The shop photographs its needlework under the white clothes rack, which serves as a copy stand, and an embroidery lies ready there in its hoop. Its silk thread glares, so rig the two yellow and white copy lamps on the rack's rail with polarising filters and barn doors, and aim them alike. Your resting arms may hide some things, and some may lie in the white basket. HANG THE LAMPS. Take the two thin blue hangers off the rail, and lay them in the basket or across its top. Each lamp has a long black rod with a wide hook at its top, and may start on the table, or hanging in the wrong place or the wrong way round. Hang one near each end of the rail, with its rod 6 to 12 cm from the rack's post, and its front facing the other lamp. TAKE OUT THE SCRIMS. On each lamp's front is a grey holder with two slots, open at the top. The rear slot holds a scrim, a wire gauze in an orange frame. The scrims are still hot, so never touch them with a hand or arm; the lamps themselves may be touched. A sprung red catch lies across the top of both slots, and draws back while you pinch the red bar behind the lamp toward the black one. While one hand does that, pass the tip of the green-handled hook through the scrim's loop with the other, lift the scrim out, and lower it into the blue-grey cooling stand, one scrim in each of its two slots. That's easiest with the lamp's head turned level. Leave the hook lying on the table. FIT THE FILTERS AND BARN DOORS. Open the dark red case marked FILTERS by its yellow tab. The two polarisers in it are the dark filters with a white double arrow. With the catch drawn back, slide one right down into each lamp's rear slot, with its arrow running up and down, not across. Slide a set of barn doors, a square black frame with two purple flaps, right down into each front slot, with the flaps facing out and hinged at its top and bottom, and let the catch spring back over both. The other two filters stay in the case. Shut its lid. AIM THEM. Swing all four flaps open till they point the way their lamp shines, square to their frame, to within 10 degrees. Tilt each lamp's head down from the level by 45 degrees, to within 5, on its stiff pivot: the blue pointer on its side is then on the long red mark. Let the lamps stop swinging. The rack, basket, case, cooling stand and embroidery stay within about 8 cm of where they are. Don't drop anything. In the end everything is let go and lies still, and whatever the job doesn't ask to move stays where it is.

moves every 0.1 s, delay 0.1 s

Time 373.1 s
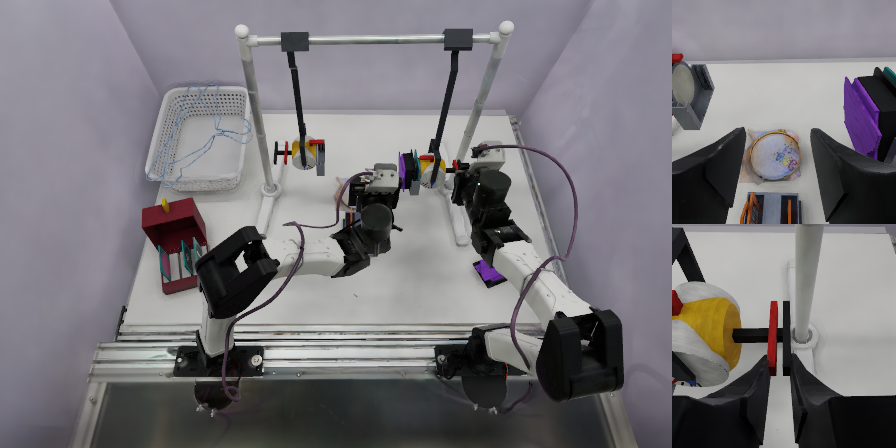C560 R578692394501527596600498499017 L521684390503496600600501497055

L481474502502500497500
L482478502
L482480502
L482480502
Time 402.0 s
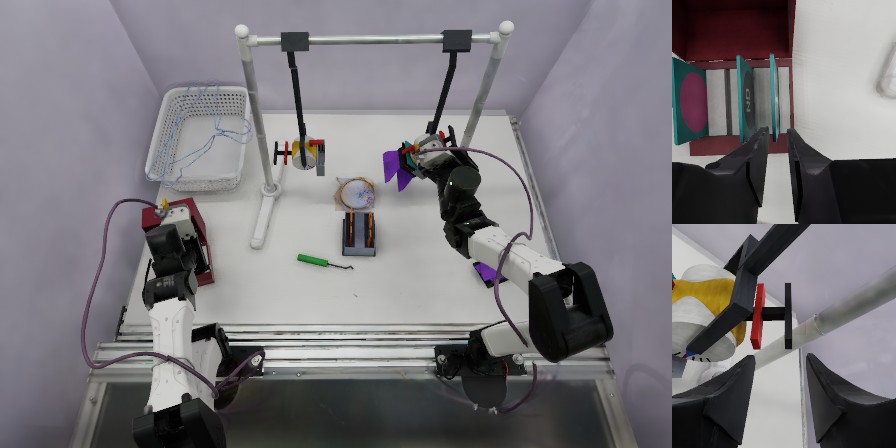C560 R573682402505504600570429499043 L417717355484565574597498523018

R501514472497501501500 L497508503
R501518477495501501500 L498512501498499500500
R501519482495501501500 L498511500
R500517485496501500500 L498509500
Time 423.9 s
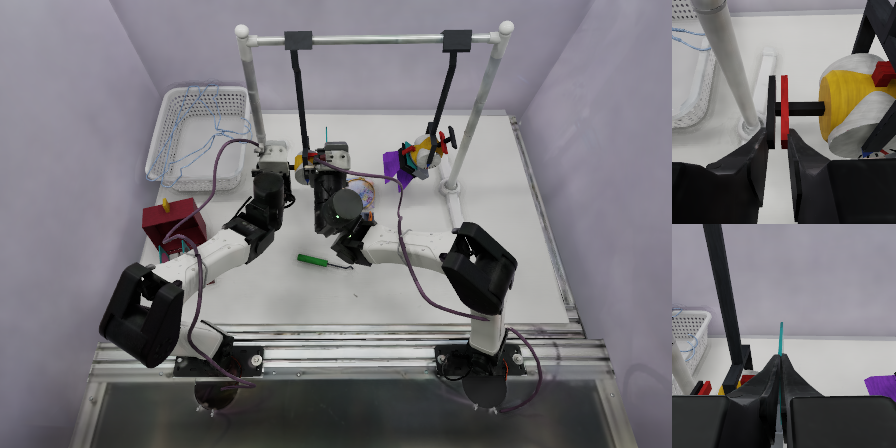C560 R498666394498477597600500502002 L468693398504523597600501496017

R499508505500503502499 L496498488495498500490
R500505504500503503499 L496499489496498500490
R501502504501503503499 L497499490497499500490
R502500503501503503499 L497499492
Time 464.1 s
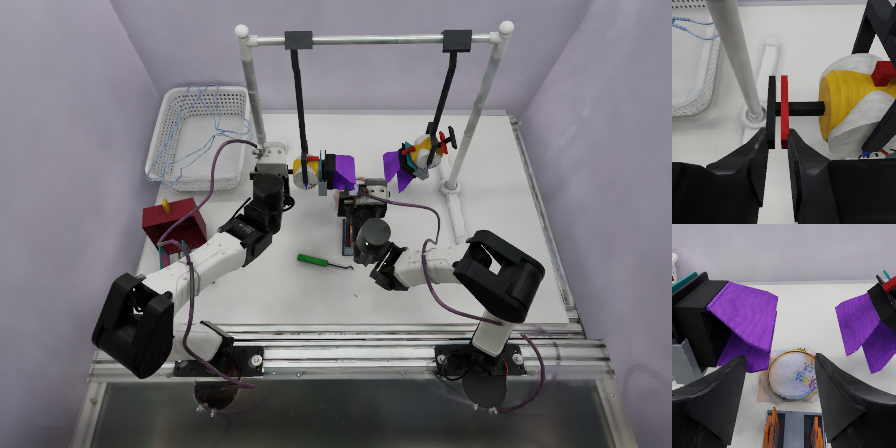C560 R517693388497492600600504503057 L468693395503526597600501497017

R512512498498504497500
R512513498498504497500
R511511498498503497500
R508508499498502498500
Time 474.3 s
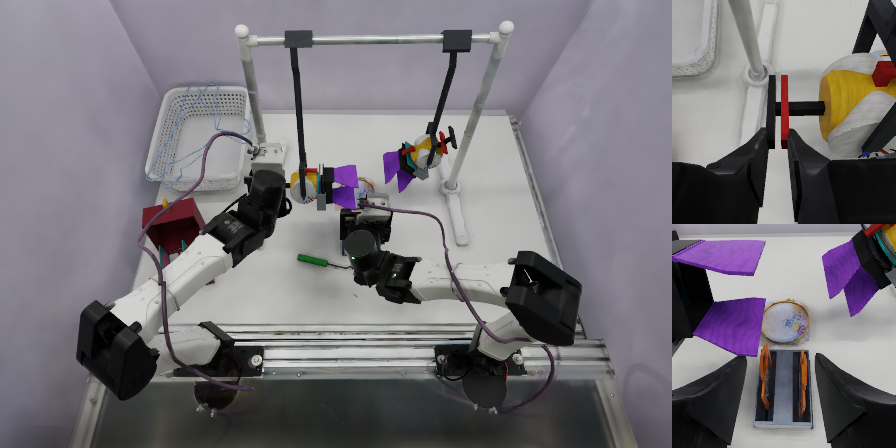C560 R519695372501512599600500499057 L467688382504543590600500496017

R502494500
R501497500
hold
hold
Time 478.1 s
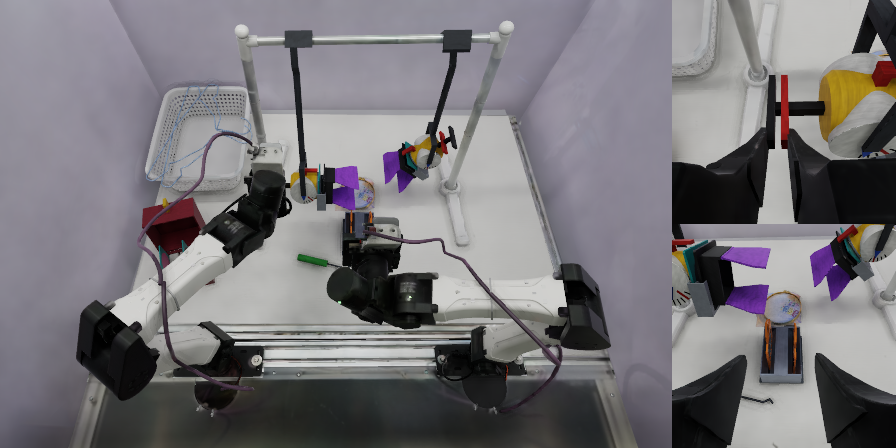C560 R520680349502512599600500498057 L467689382504543590600500496017

hold
L501505498
L501512496
L501514496
L499515496
L495517504499500508490
L492520513499501515490
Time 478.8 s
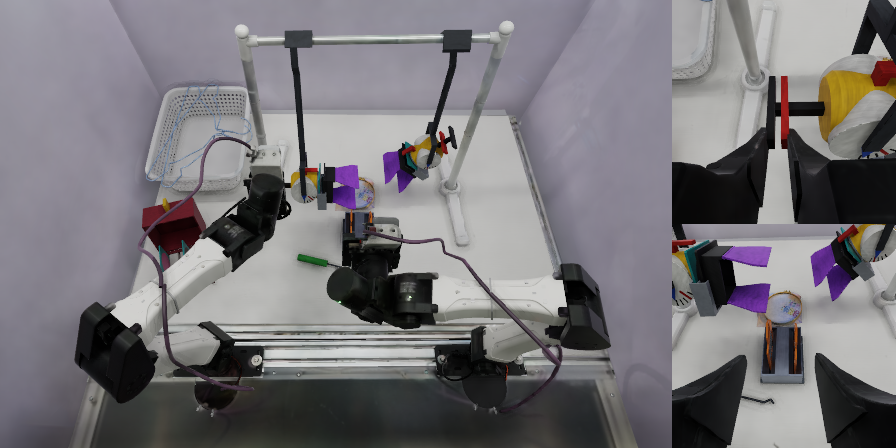C560 R520680349502512599600501498057 L468689383505539592600498496017

L492519519501502520490
L494518523502504523490
L494516523502504525490
L494515522502504526490
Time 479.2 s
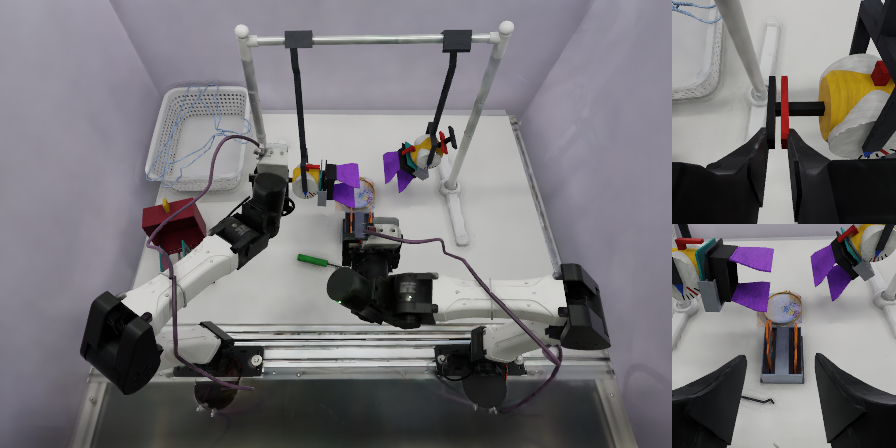C560 R520680349502512599600501498057 L468689389503533594599509493017

L495515522502503526490
L495515522502503526490
L496510523503502526490
L496505525504502525490
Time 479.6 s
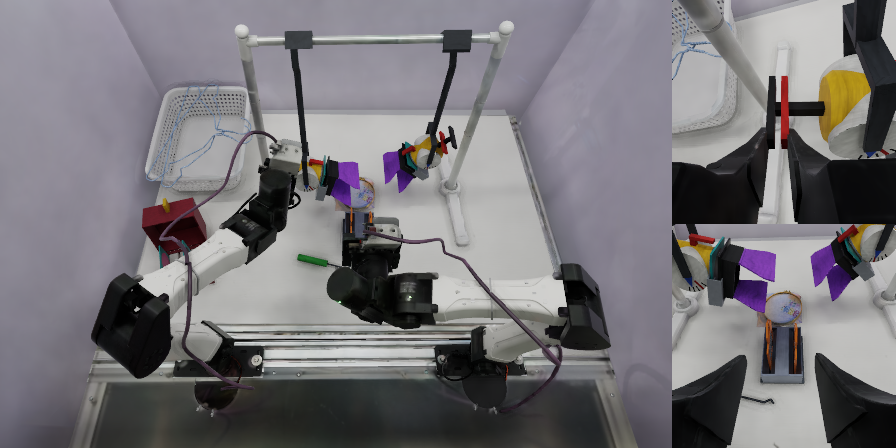C560 R520680349502512599600501498057 L469688395502525597596527491017

L497505524504501526490
L497505524505501526490
L498505524505500526490
L499504524504499526490
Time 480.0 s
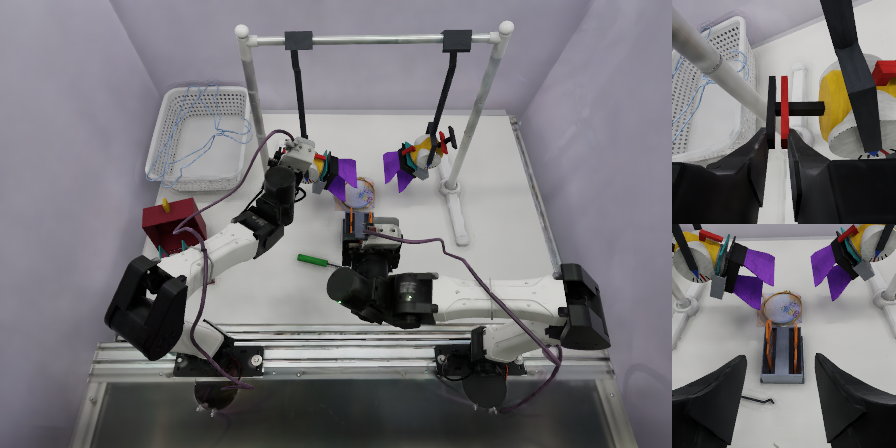C560 R520680349502512599600501498057 L470687402501517599590544492017

L499504523504498526490
L499504523504498526490
L500505522504497526490
L499505521503496525490
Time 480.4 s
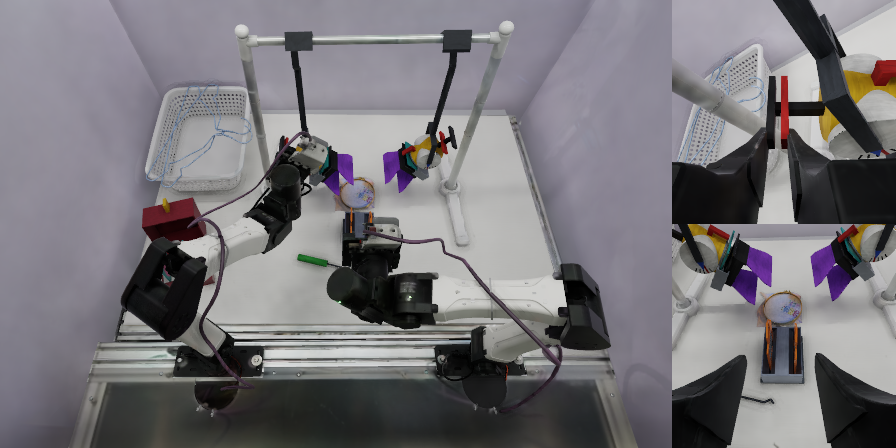C560 R520680349502512599600501498057 L472685408500508600580560495017

L498507516501496520490
L500500507499497514490
L503493500498498509490
L502495499497498506490
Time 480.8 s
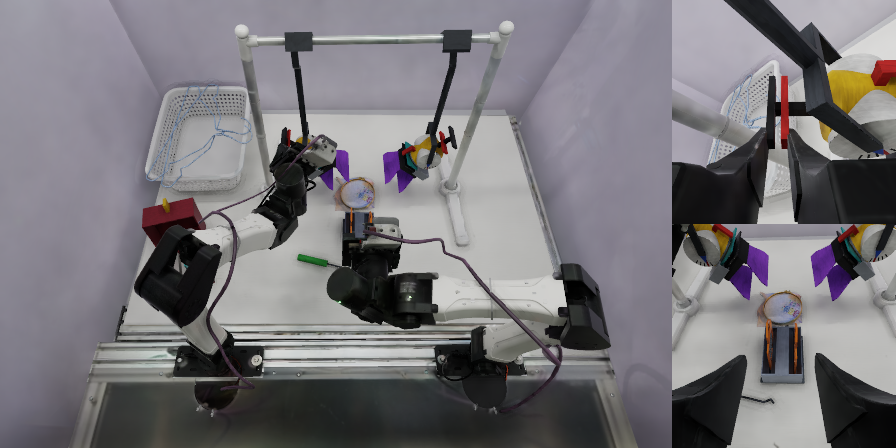C560 R520681349502512599600501498057 L473684411499504600572569498017

L500496500497498504490
L498497500497497503490
L498497500498498503490
L499497501498498503490
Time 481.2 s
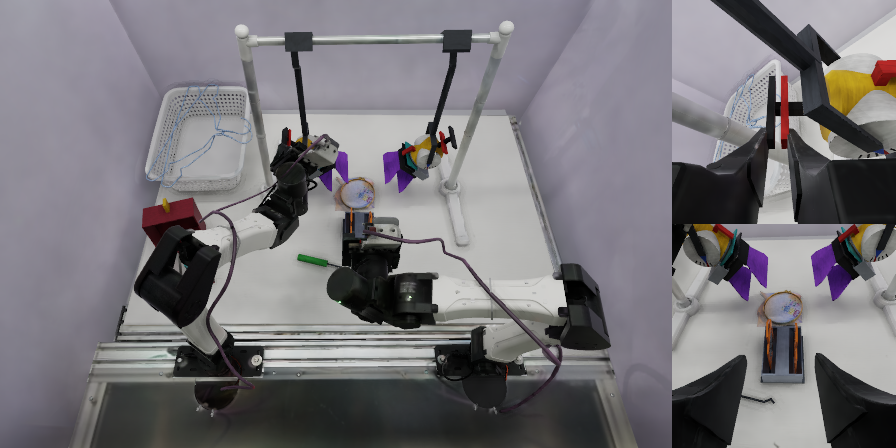C560 R519681349502512599600501498057 L473684411499505600571570497017

L498497501498498502490
L499498501499498502490
L499498501
hold
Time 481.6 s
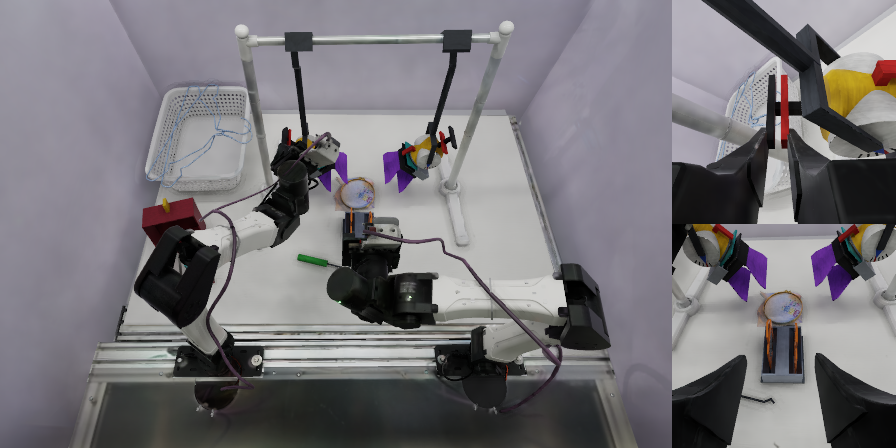C560 R519681349502512599600501498057 L474684411498506600570572497017

L500498501
hold
hold
hold
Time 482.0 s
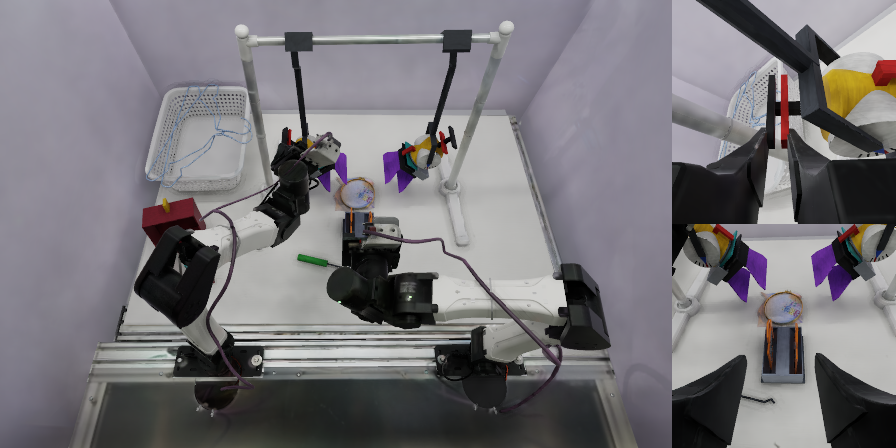C560 R519680349502512599600501498057 L474683411497507600569572497017

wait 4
R512501503498500500500 L501498500501500499527
R524501505496500500500 L501499500501500499527
R539499506494500499500 L500499500501500499524
R551499505494500497500 L501496501
R547505503494500494500 L501496501502500498500
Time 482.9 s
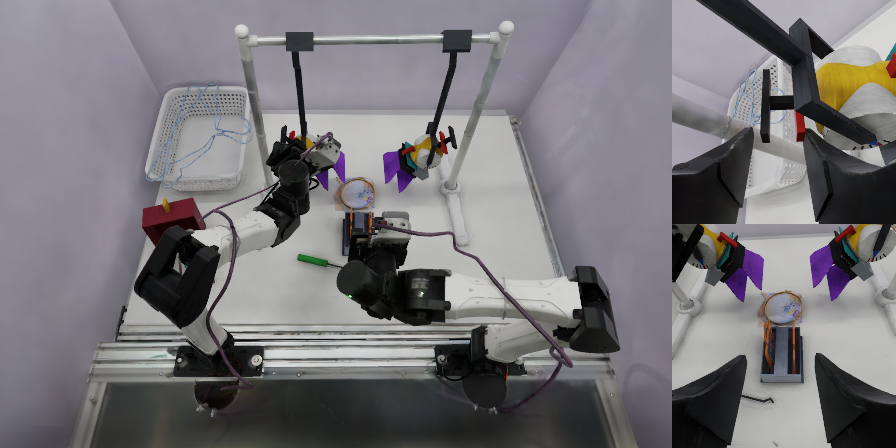C560 R526677351501515599600506498057 L473684411497508600568573496043

R546510501493499492500 L504499493501501497500
R546512501492499491500 L507502484501502497500
R548514501492498490500 L507505478500502497500
R551511501492498491500 L504506469
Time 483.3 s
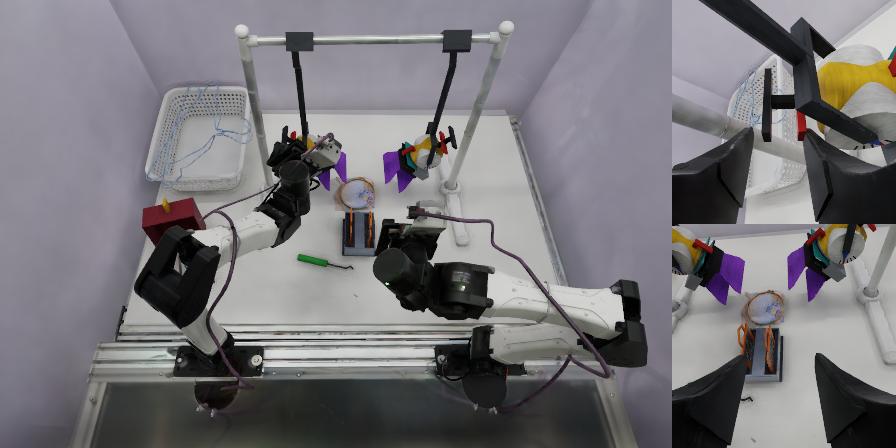C560 R539674351501520598600507498057 L475685409498508600568573495043

R550511500491498491500 L498501463500500497500
R546512500491497491500 L494497463501499496500
R545511501491497491500 L489497462500497495500
R543509501491496491500 L483500463497495494500
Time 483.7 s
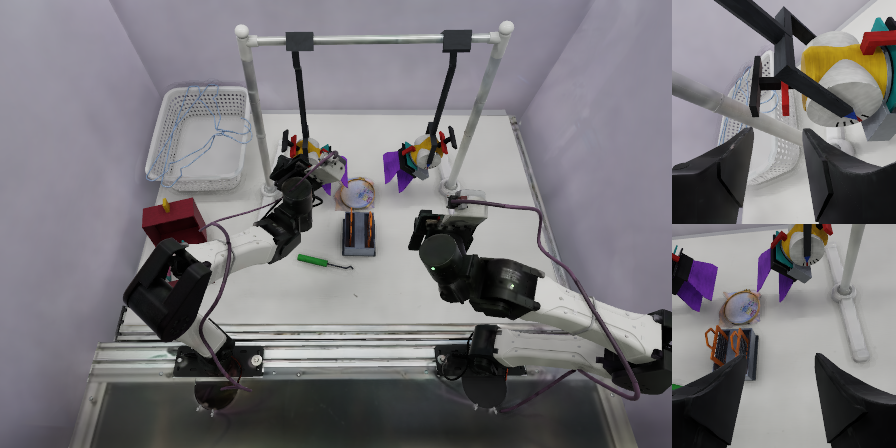C560 R555671352502524597600508496057 L476684399500507600568573494043

R540508500491495491500 L480506464494494494500
R538508500491494492500 L473507474490492492485
R537506499490493493500 L467508484487491490485
R535502499491492494500 L465511491485491490489
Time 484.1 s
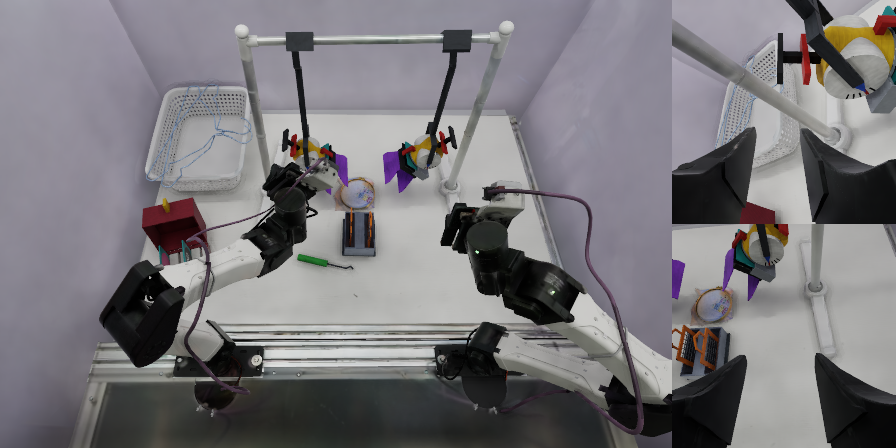C560 R571671353506530595600505492057 L472682391497511599574567495028

R533500501491490495500 L462510494484490489500
R529501503490488495500 L463508493483490487500
R520502503491487496500 L470510491484492488500
R510500502493484498500 L468512489482492487500
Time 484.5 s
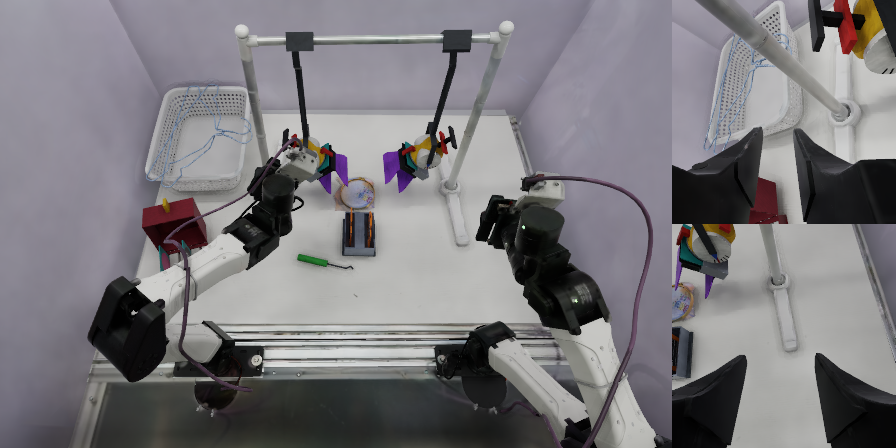C560 R589670353515538592599501484057 L460681391487523596581559497028

R503500503494483500500 L465514488480492486500
R498500504496485501500 L459517487477490485500
R493499503498488501500 L458518487476489484500
R485499503500487500500 L460519484475489483500
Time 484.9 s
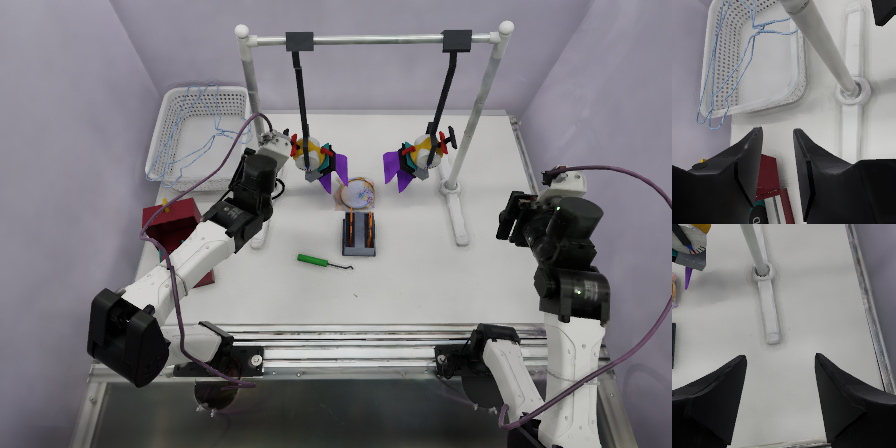C560 R593670353508543590600500491057 L448682391481540590588548497028

R487498502501491500500 L462521483474490482500
R492497502502494500500 L463523482474490482500
R494497502502496500500 L464524481473491481500
R496497502502497500500 L466523480473491481500
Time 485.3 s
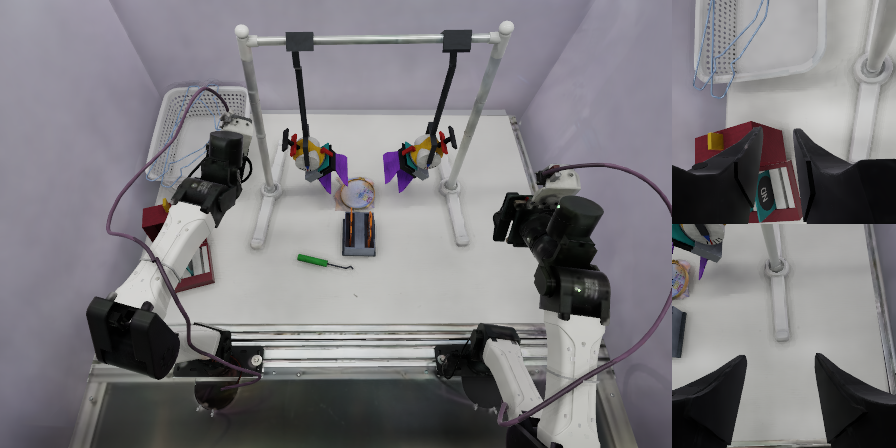C560 R590670353502544590600501498057 L434683390477558578594534502028

R499497502 L467521480474491480500
R500497502 L468519479474491481500
R501497502 L469519478474492481500
R502497502 L469517477474492481500
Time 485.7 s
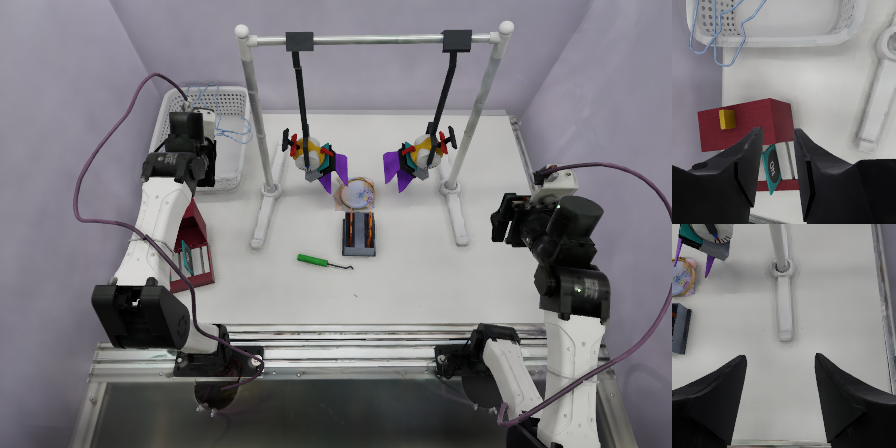C560 R589670353500543590600501500057 L419685389478575562597521508028

R502498502 L470516477475491480500
R502498501 L471515476475491480500
R502499501 L474514475476492480500
L486512476480495483500
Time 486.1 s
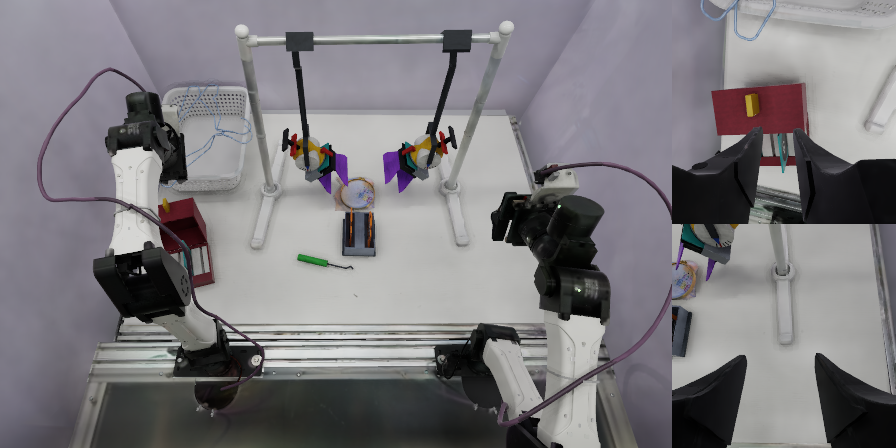C560 R589669354500542591600501500057 L406686388484587546598509518028

L491514476482496485500
L495514477483497486500
L494512481485497487500
L492512483486497488500
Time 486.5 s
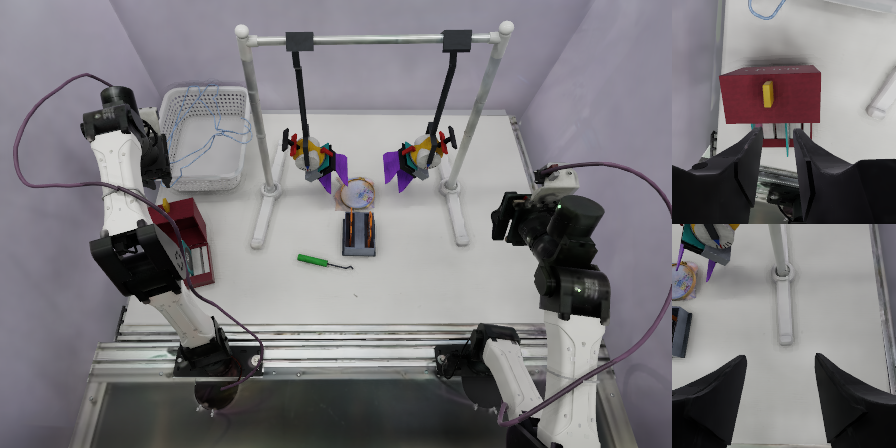C560 R589669354500542591600501500057 L400688386490593535597502523028

L497511483488498490500
L502511484491499492500
L505511485493500494500
L505512487495500495500
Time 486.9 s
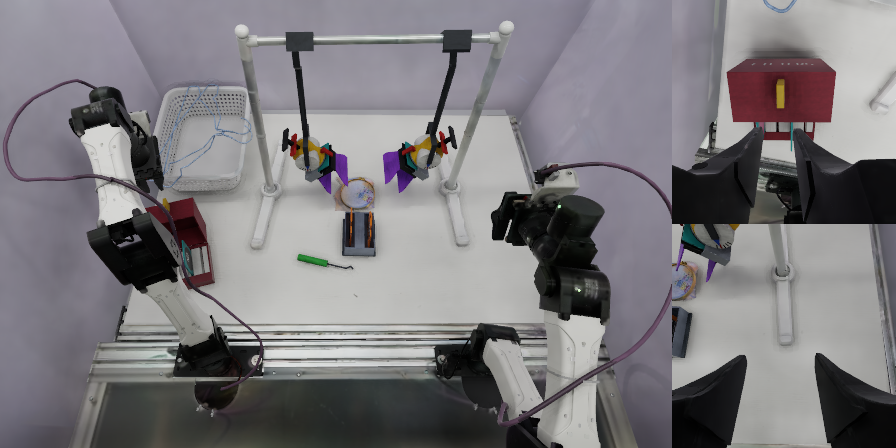C560 R589669354500542591600501500057 L397690385493595530597499526028

L504515488495500496500
L502515489496500497500
L502510491497500498500
L501505492
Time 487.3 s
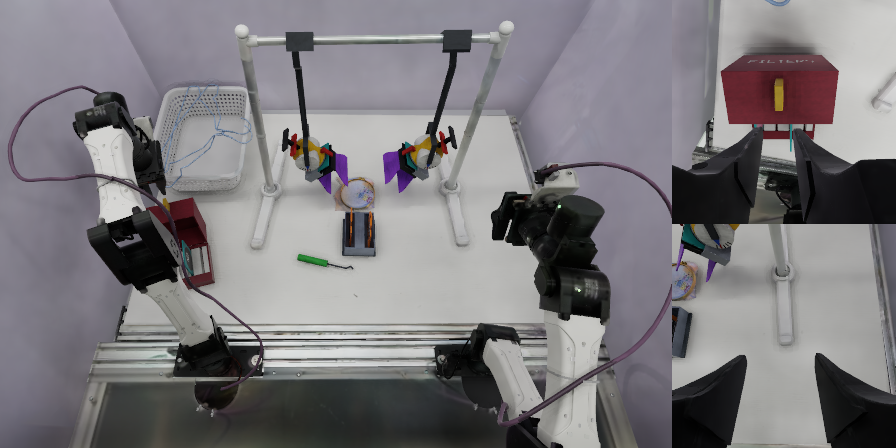C560 R589669354500542591600501500057 L398694384494596527597499526028

L502501491
L502501490
L502501489498500498500
L502501489498500498500
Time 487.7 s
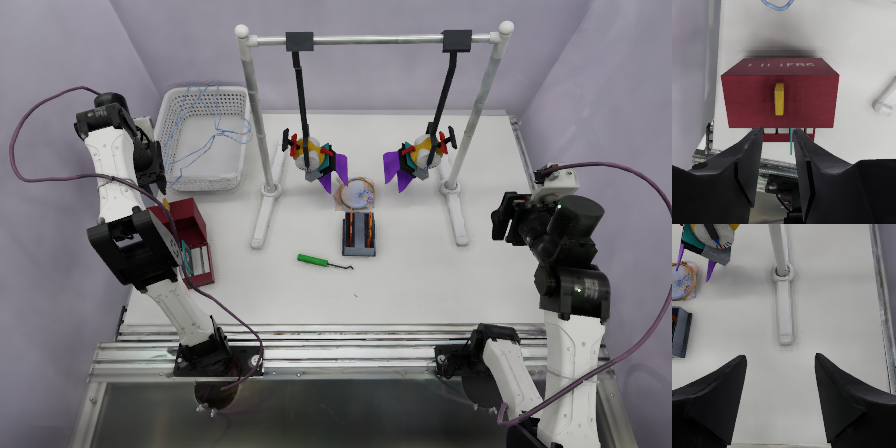C560 R589669354500542591600501500057 L397695385494596527597499526028

L502501490498500498500
L503498492
L503496494
L504496495
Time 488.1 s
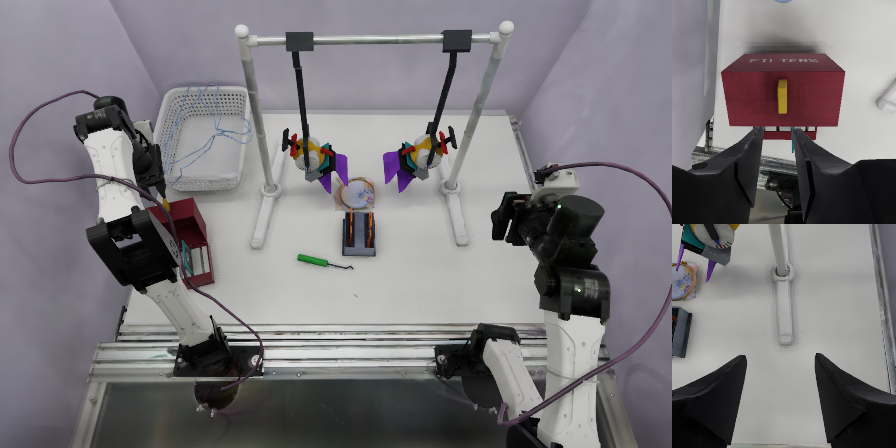C560 R589669354500542591600501500057 L397695383494596526597499526028

L504498496
L503501497
L501503498
L501503499
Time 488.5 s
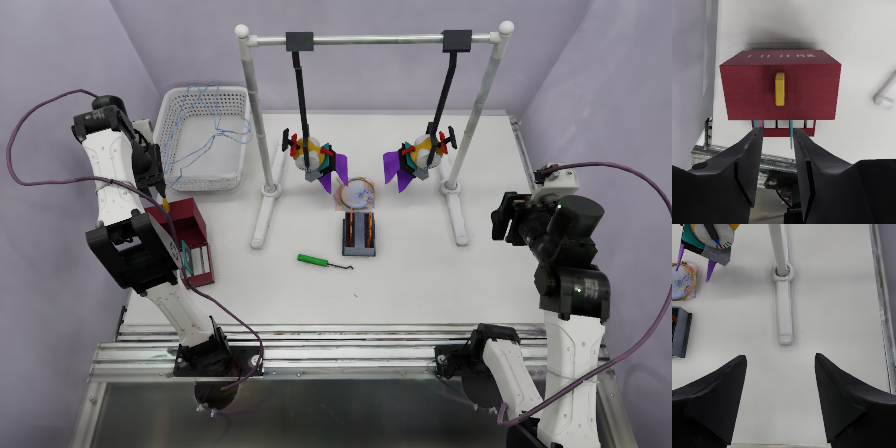C560 R589669354500542591600501500057 L398694382495596526597498526028

L500502500
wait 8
L499508503
L498515505
L498523507
L497525510
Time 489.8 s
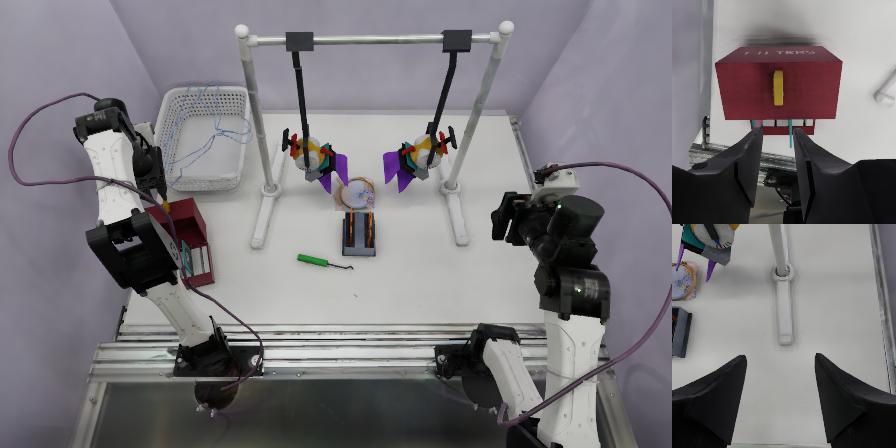C560 R589669354500542591600501500057 L398698381497597523597497526028

L496522512
L496518513503500501500
L496512512503500501500
L496510511503500501500
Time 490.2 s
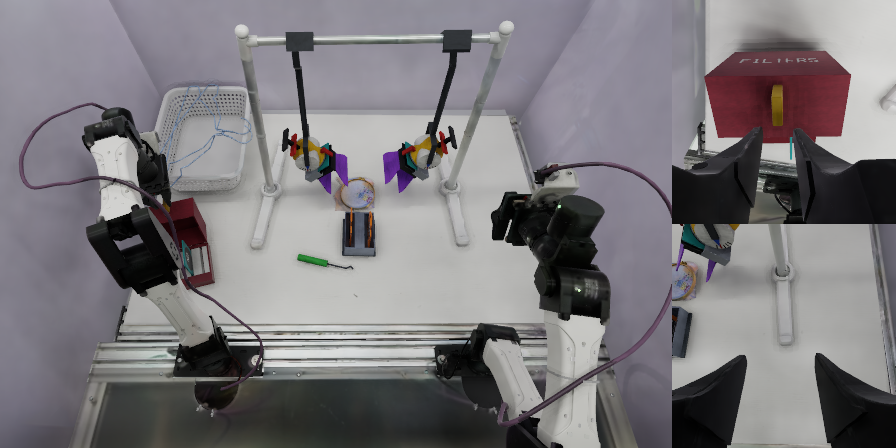C560 R589669354500542591600501500057 L398703382497597523597497526028

L497511510
L498514509
L498515509
L498514510
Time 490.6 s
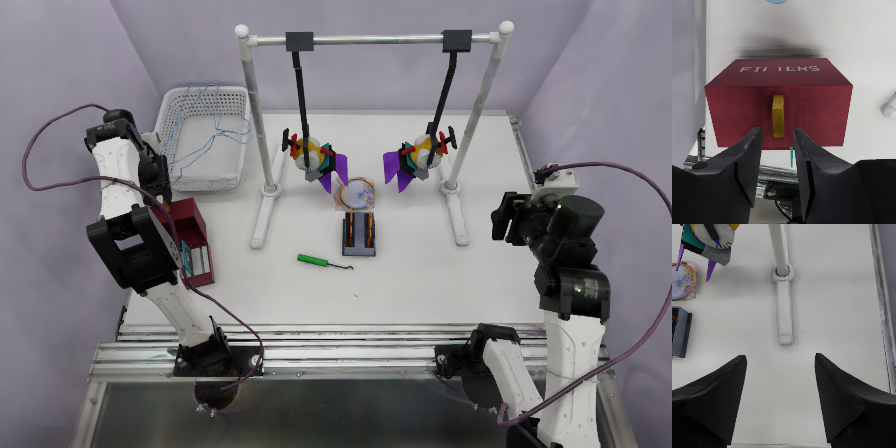C560 R589669354500542591600501500057 L398705383496597524597497526028

L498513509
L498511508
L499510507
L499508507
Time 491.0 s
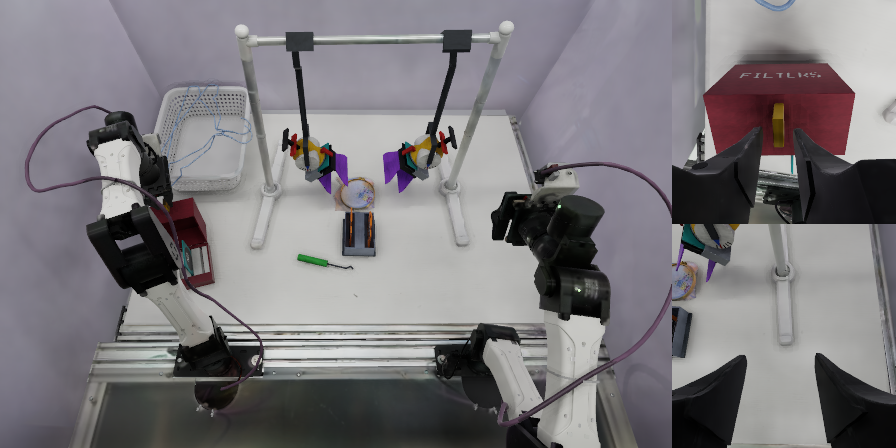C560 R589669354500542591600501500057 L397706384496597525597497526028

L499508506
L499508506
L500508506
L500508505
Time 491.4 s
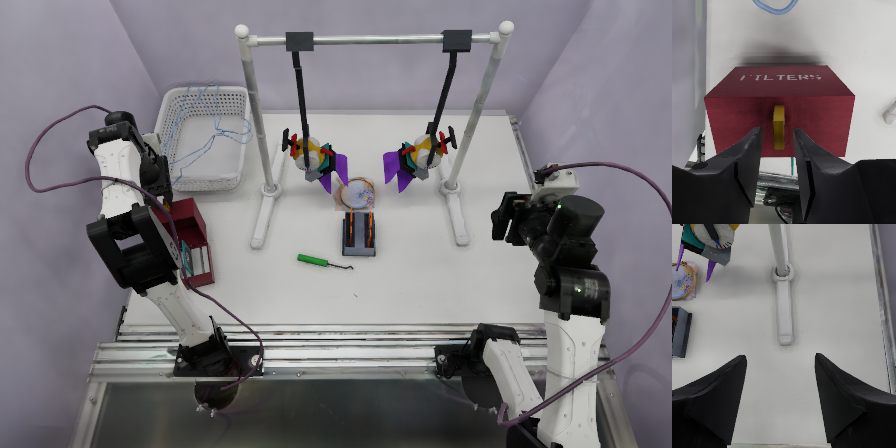C560 R589669354500542591600501500057 L397707385496597525597498526028

L500506503
L501503502
hold
hold
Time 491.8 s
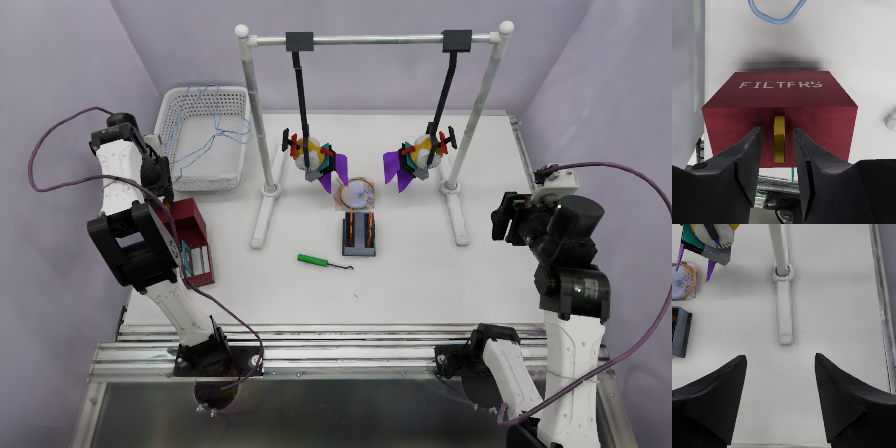C560 R589669354500542591600501500057 L397709385496597525597497526028

hold
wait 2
L501499499500500500495
L500499499500500500495
L500499499500500500495
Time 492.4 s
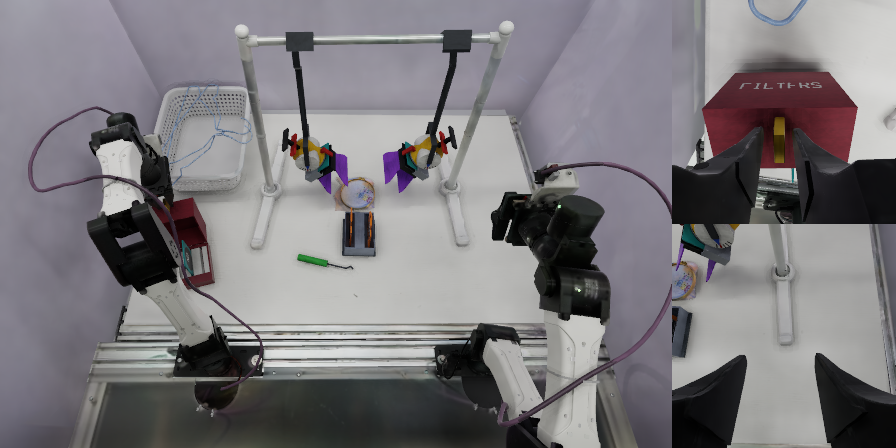C560 R589669354500542591600501500057 L397709386496597525597497526023

L500499499500500500495
L501499499500500500495
L501499500500500500495
L501499499500500500495
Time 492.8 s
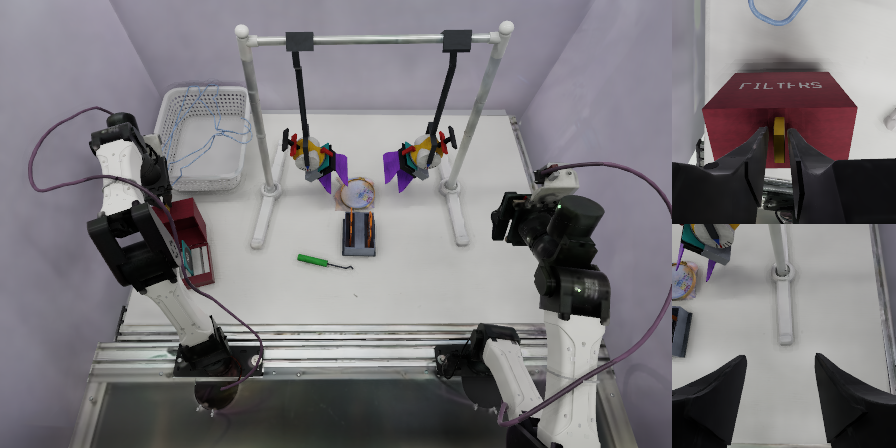C560 R589669354500542591600501500057 L397709386496597525597497526018

L500499499500500500495
L500499499500500500495
L500499499500500500495
L500499499500500500495
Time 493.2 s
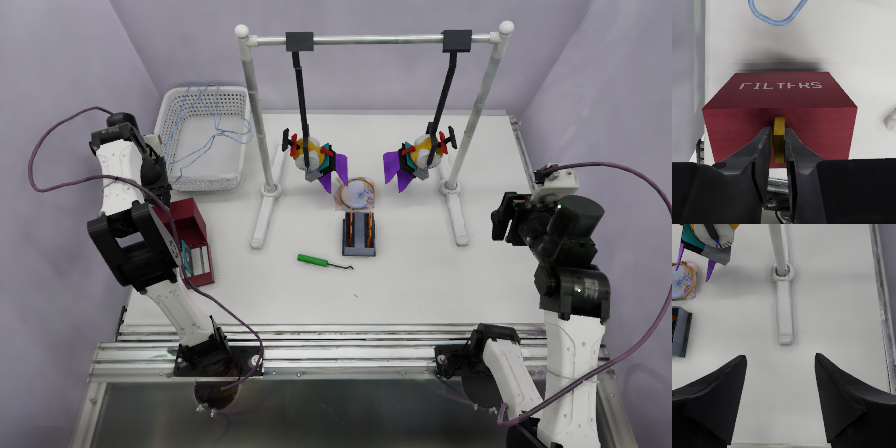C560 R589669354500542591600501500057 L397709386496597525597497526011

L500499499500500500495
L500499499500500501495
L500499499500500501495
L500499499500500501495
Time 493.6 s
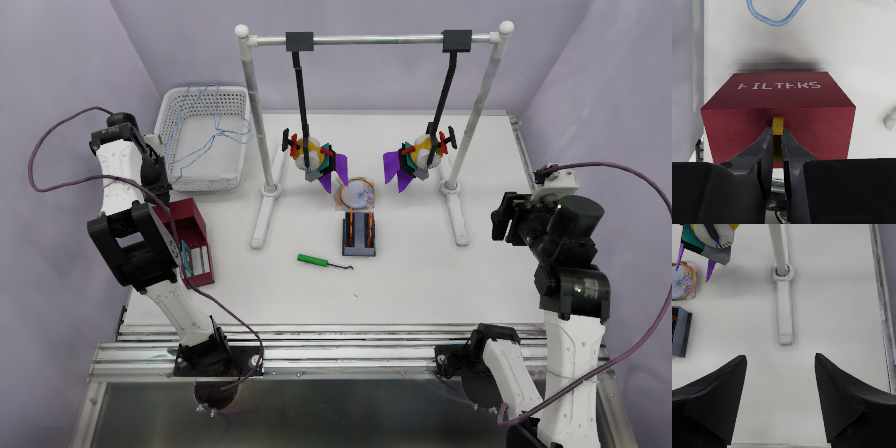C560 R589669354500542591600501500057 L397709386496597525597497526008

L499500499500500501509
hold
hold
hold
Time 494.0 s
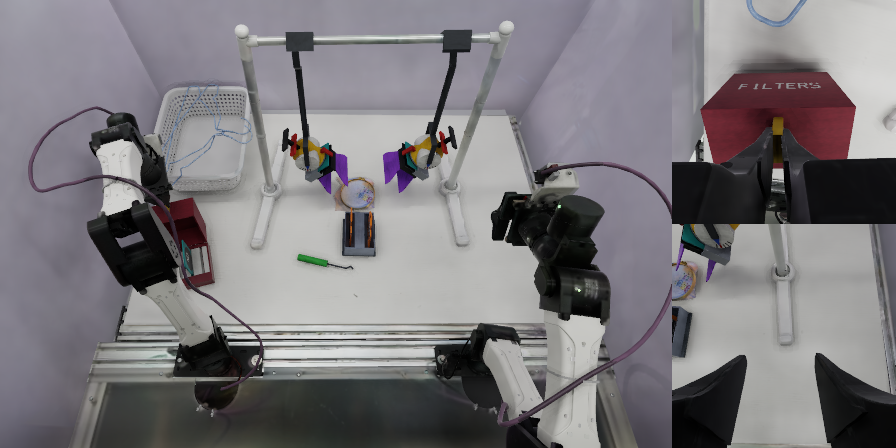C560 R589669354500542591600501500057 L397709386496597526597497526008

hold
hold
hold
L499492488505499502500
L499484478511498504500
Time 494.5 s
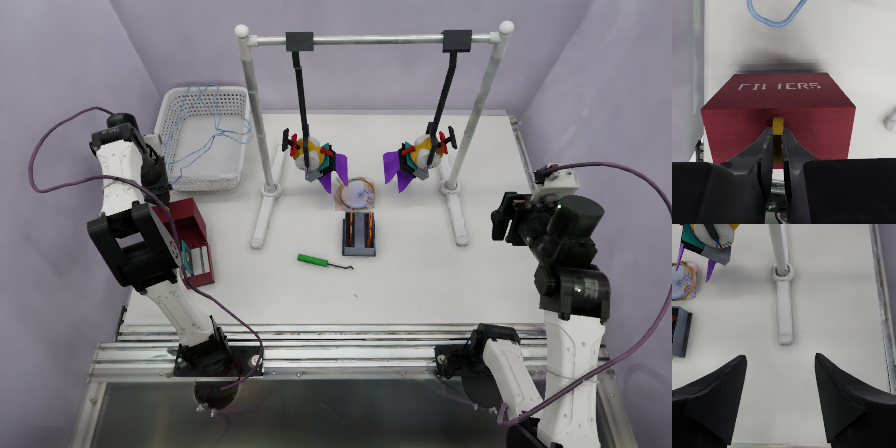C560 R589669354500542591600501500057 L397709386496596527597497526008

L504481466516498505500
L506479461520498506500
L506484462522499507500
L506488467524500508500
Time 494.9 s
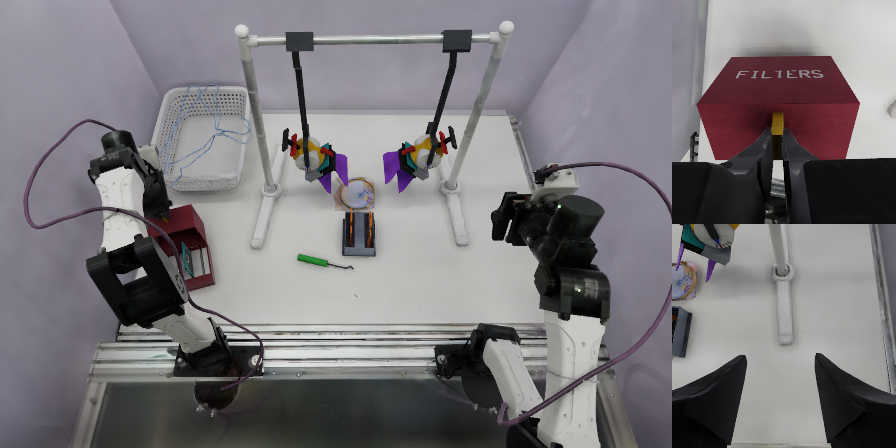C560 R589669354500542591600501500057 L400705371490591541596498528008

L506493471525501508500
L505496474526502508500
L505501475523503508500
L505504476520503507500
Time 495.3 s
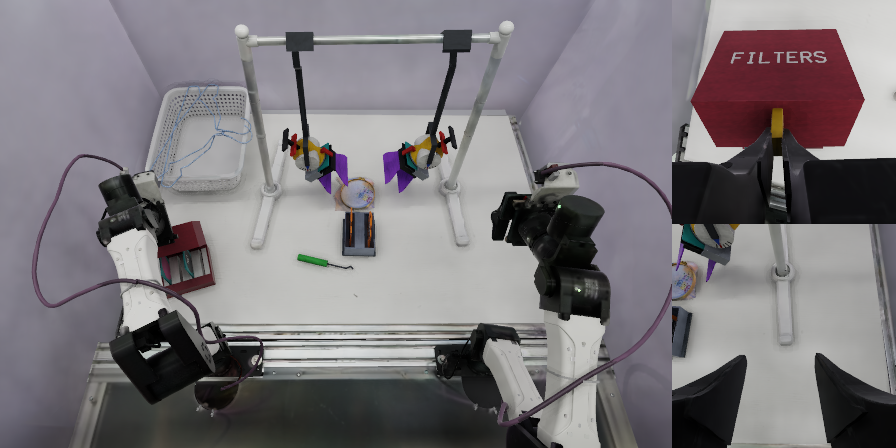C560 R589669354500542591600501500057 L404706357484579559596498529008

L505509478512503505500
L506515478505503502500
L503513485501503500500
L504520484497503499500
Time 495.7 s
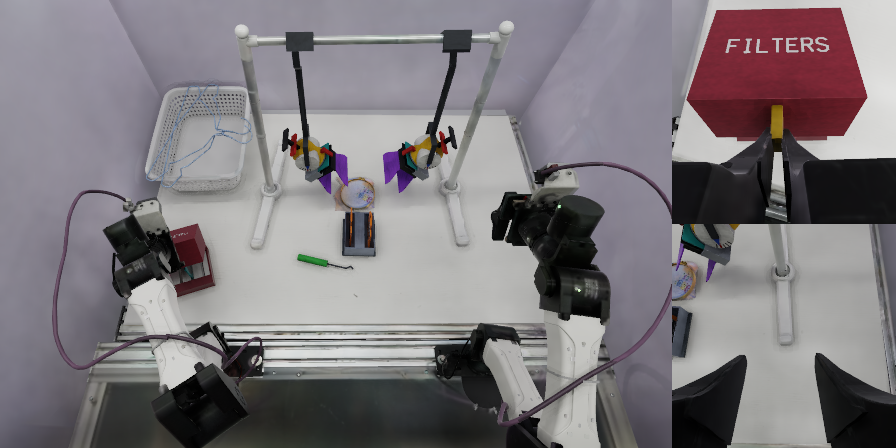C560 R589669354500542591600501500057 L407710348481572567596498529008

L505526481495503498500
L504524483494503498500
L503527485494503498500
L501523491496502499500
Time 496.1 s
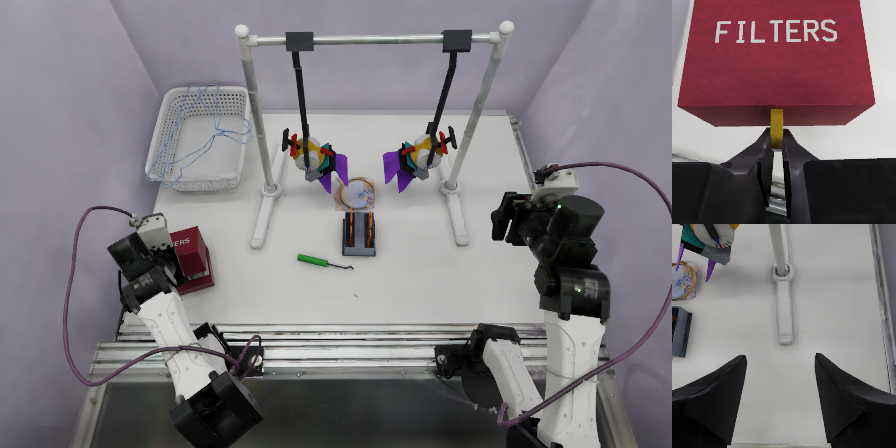C560 R589669354500542591600501500057 L408717343483575564596498528008

L500523492497502500500
L499514497
L498508501
L498506504501503501500
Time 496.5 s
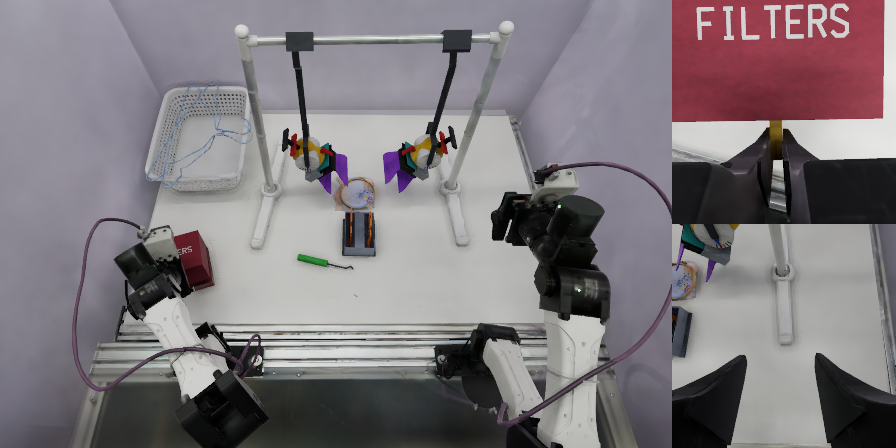C560 R589669354500542591600501500057 L410724339484578560596498528008

L498508504501503501500
L498507504500503500500
L498505505501503500500
L498505505501503500500
